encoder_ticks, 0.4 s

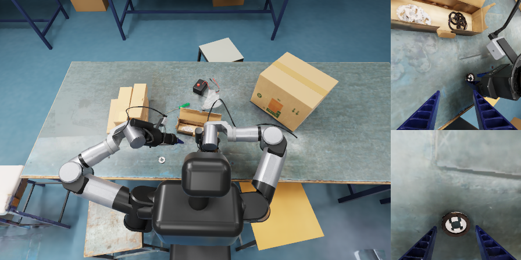R joints -102 -49 79 -112 -100 81 -7, 287 -57 21, 0 0 -100, 6 -100 0, 53. L joints -62 94 -38 -128 116 52 47, 337 102 154, 26 -63 -73, -22 -78 59, 47. Camera -123 -6 1112, 49 2 -87, 2 -100 -2
889,1495,2952,771,912,2965,1969,53,1344,3117,1615,595,3364,2645,2582,47

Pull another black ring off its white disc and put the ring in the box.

897,1500,2960,772,923,2957,1970,53,1344,3117,1615,595,3364,2645,2582,47
